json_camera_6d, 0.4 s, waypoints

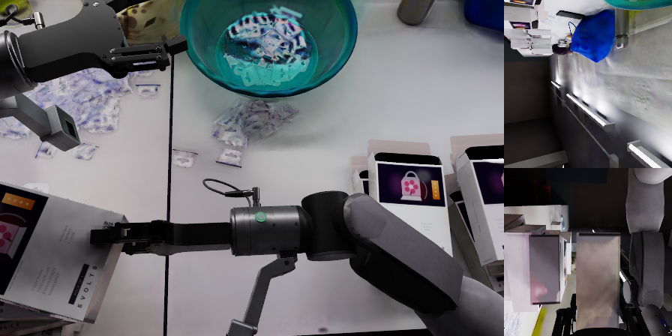R -162 84 507, -99 3 -11, 9 -37 -93, 48. L -92 -152 452, 92 -35 16, -38 -85 35, 70. Camera 803, 1 -39 -92
{"right": {"position": [-0.162, 0.084, 0.507], "rotation": [0.064, 0.929, -0.364, 0.088, -0.369, -0.925], "gripper": 0.048}, "left": {"position": [-0.092, -0.152, 0.452], "rotation": [-0.010, 0.387, 0.922, -0.383, -0.853, 0.355], "gripper": 0.070}}

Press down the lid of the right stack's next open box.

{"right": {"position": [-0.178, 0.082, 0.512], "rotation": [0.067, 0.926, -0.373, 0.059, -0.376, -0.925], "gripper": 0.006}, "left": {"position": [-0.092, -0.152, 0.452], "rotation": [-0.010, 0.387, 0.922, -0.382, -0.854, 0.354], "gripper": 0.070}}
